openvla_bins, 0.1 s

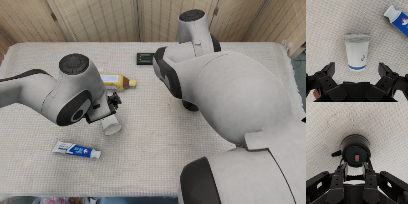R 171 -62 820, 21 52 83, 60 -74 32, 30. L -187 37 788, 0 39 92, -92 36 -16, 85. Camera 856, 0 -39 -92

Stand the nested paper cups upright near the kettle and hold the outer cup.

128 128 128 128 128 128 89 128 128 128 128 129 128 255
